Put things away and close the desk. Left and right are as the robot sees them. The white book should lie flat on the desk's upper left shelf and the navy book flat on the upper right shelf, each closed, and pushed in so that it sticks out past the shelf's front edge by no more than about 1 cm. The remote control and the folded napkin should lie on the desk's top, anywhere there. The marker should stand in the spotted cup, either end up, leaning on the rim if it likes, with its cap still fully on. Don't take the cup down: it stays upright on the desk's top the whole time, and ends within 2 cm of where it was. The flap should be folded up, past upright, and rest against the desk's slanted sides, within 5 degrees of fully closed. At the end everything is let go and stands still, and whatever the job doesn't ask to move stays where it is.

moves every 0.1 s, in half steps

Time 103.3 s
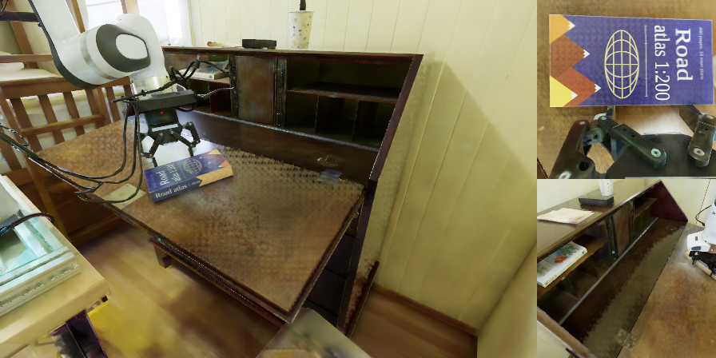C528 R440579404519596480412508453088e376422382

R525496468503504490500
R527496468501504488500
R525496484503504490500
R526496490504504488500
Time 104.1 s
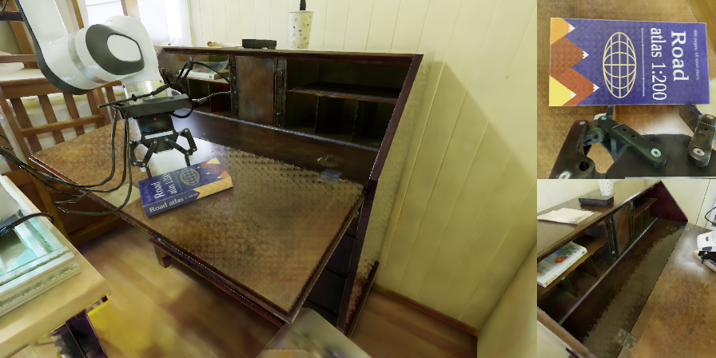C528 R441580393521595477412508454088e376421381

R531498499503502490500
R532496502503502490500
R532496502504502488500
R532496505504502488500
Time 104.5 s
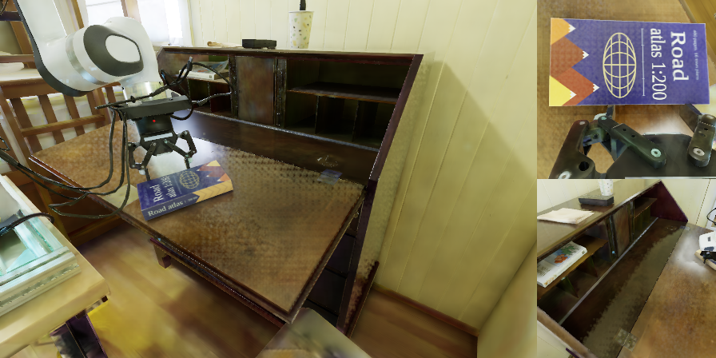C528 R441580390521595476412508454088e376422382

R530496511504502488500
R529496515503502490500
R529494518505502491500e501506516
R528494519506502489500
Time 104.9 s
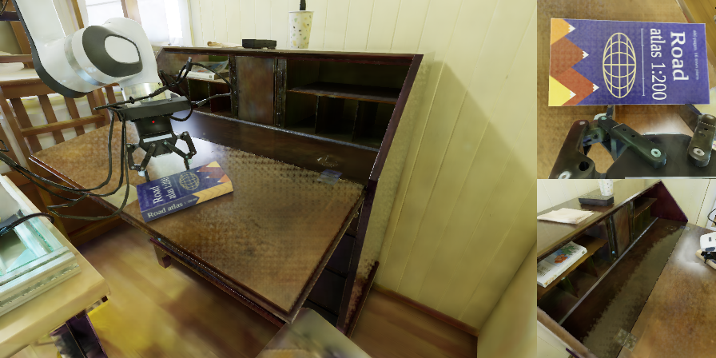C528 R441580389522594475412508454088e376422383

R528494519506502489500
R528494517505502491500
R523496513502500494500
R515496509
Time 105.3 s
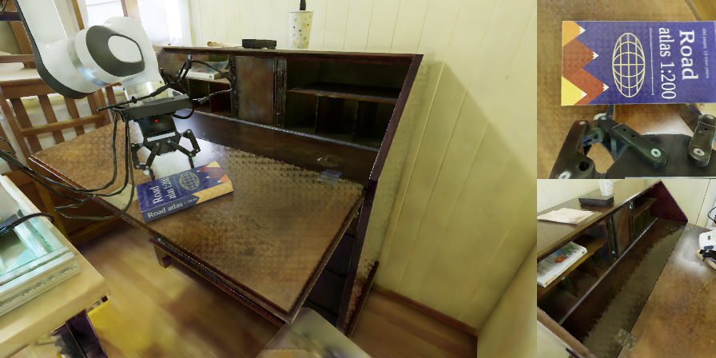C528 R444580391525594477412512455088e376423384

R508498506
hold
R496500502
R496502502
R494502501
R494502501
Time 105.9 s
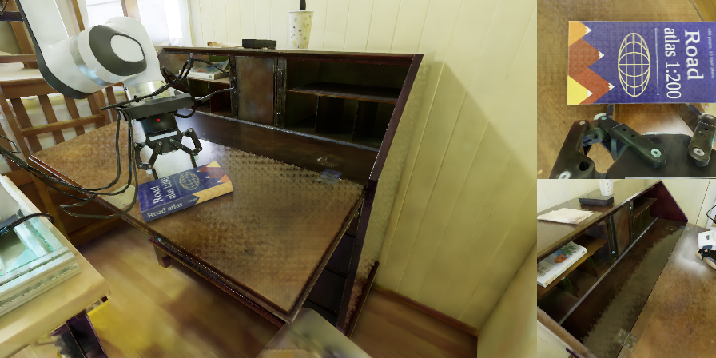C528 R445580391526594477412513454088e376423385

R496500499
hold
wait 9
R501502483498504499500
R501504466497506498500
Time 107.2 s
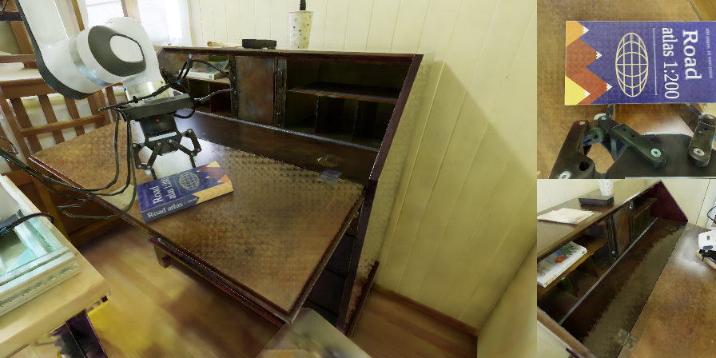C528 R445580391525594477412513455088e376423385

R505504448492508497500
R508506438491508495500
R512508436491508495500
R513508434491506495500
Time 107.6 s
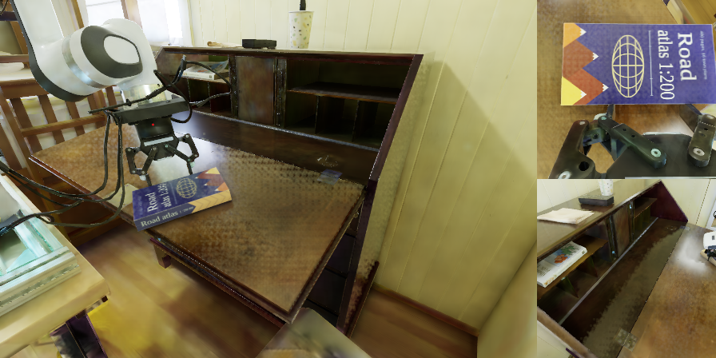C528 R444580383524593473410511459088e377423385

R516508434494506495500
R518508431495506496500
R518510428495508496500
R518508428497506498500
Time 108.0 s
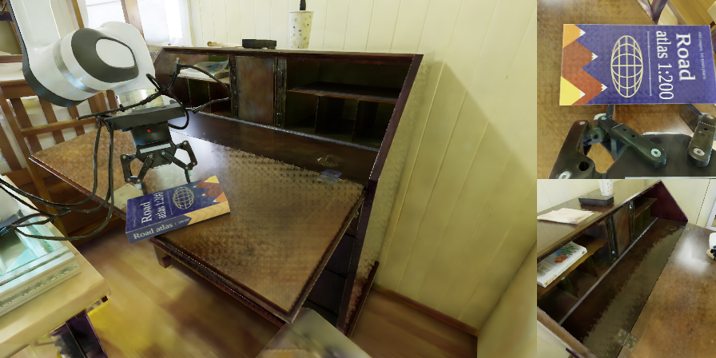C528 R445581375523593470408511463088e378424387

R514482450499504512500
R508456473499500524500
R505430496502498540500
R503410522509498550500
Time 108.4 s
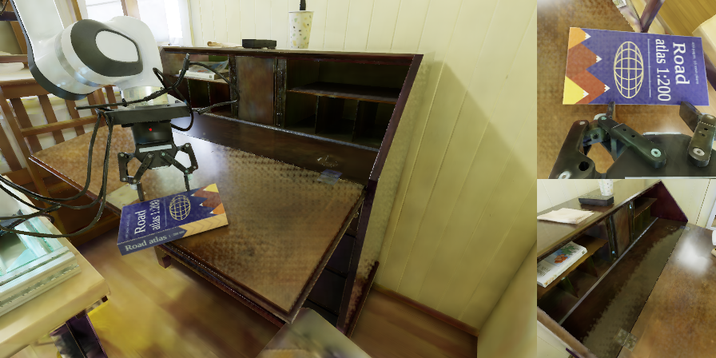C528 R446577368514592464406501465088e380421377

R499426530514498541500
R495450529516498528500
R490476520512496517500
R487490510507496511500
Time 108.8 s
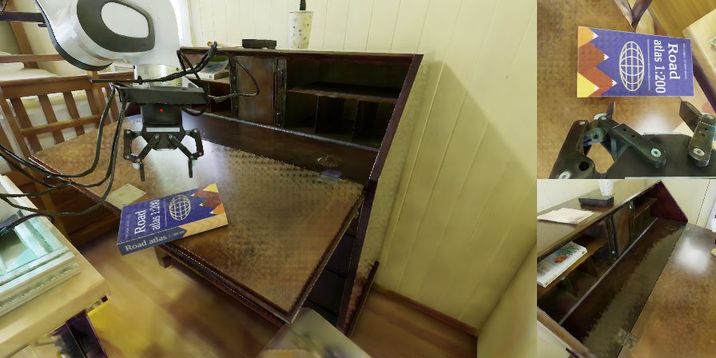C528 R447570371503595469407492465088e380417358

R489496507502496507500
R492498504501496506500
R495500504
hold
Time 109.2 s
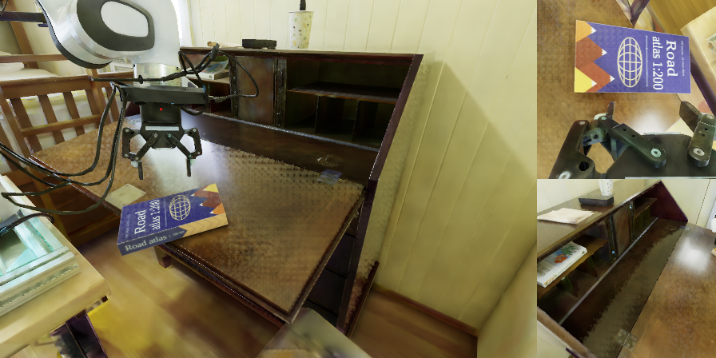C528 R446570372501595470407490464088e379417357

hold
hold
hold
hold
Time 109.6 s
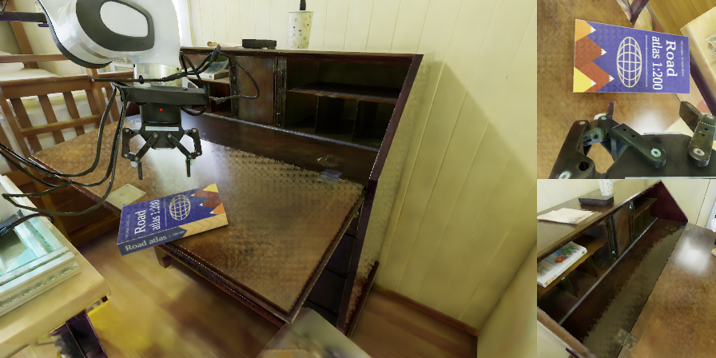C528 R446570372500596470408489463088e379417357

hold
R506496492497502500500e500500503
R518492471493510502500e501502511
R535484439486518502500e505504526
R553474399476528504500e512508547
R563464364467538507500e522514570
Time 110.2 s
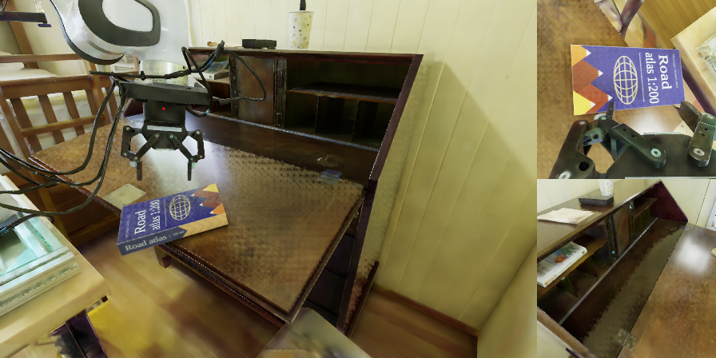C528 R449567363494594466405484474088e380417358

R564456340460548512500e536524594
R557450326458554518500e554536610
R541452327459560526500e576552620
R524458339461564533500e601568621
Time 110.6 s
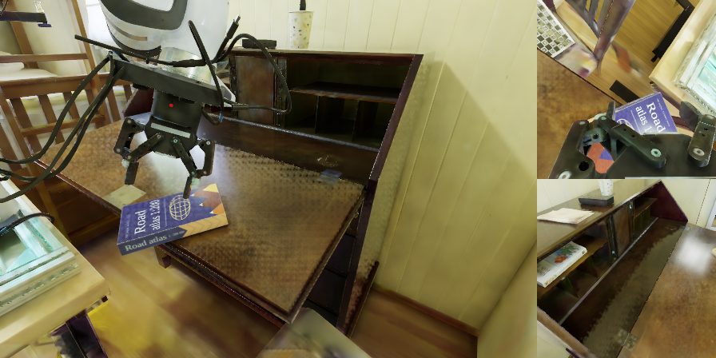C528 R453559339472587459404471506088e386420366

R507470358469568539500e624588614
R494490384479570547500e647610597
R486512413492570552500e664632572
R486538443505570555500e678652542
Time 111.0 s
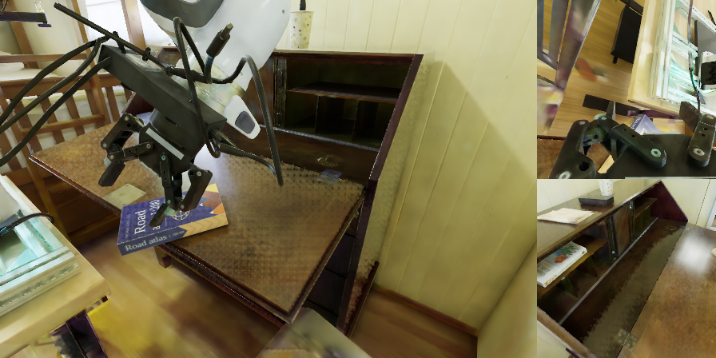C528 R449556325439575474423451540088e402430374

R489562469520568556500e681670509
R492582491532566553500e676684475
R498596506545564550500e664694443
R502604517556560546500e645698415
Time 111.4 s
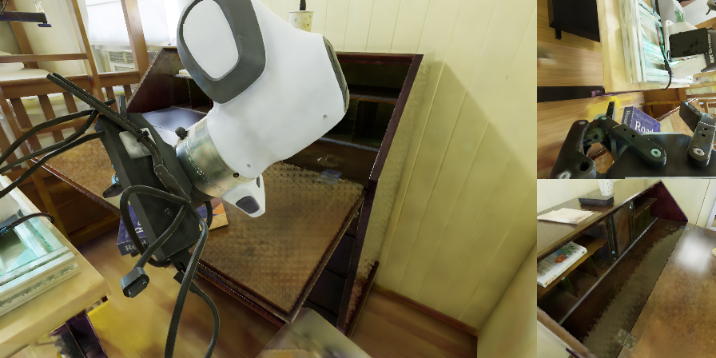C528 R445564327420558517455425548088e423450369

R508602522563556539500e621698394
R514596521567552532500e593692380
R516584518567548524500e567682378
R517570514565544518500e544668382
